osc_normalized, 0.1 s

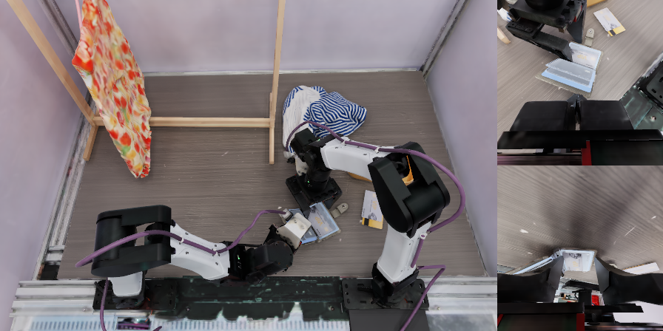R 228 -161 14, -3 4 -100, 44 -90 -5, 66. L 127 -87 43, 63 -61 -48, -69 -72 1, 0. Camera -172 0 960, 50 2 -87, 0 -100 -3

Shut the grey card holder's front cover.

[0.000, 0.000, 0.000, 0.000, 0.000, 0.000, -0.46, 0.000, 0.000, 0.000, -0.006, 0.000, 0.001, 1.00]
